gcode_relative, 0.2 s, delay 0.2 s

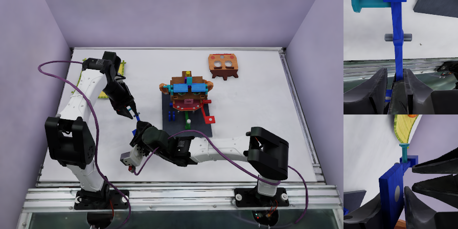R 235 157 154, 56 68 -46, 22 42 88, 15. L 282 184 169, 1 -33 -94, 41 -86 31, 19. Camera -164 54 954, 49 -2 -87, -2 -100 1

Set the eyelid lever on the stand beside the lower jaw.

T1 G91 G1 X0.0 Y0.0 Z0.0 A0.0 B0.0 C0.0 S0.0
T2 G91 G1 X0.5 Y-0.5 Z-0.2 A0.0 B0.0 C0.0 S18.7
